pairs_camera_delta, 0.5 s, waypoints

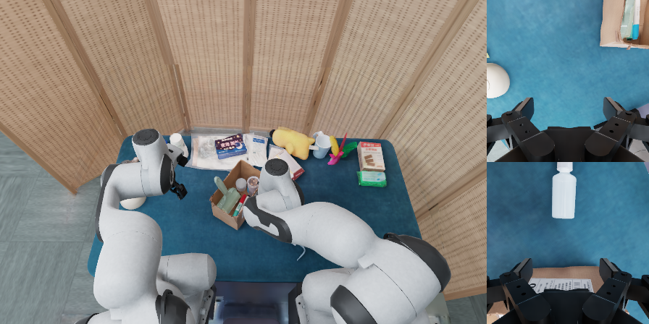R 90 185 1131, -2 52 85, -56 70 -44, 80. L -262 106 1049, -1 53 85, 86 43 -26, 85. Camera 1226, 1 -53 -85

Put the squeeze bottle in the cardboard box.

R: position x=+47 y=+53 z=+43 rotation rx=-17.6 ry=+22.7 rz=-11.2 grip=-1 | L: position x=+0 y=+0 z=+0 rotation rx=+0.0 ry=+0.0 rz=+0.1 grip=+1
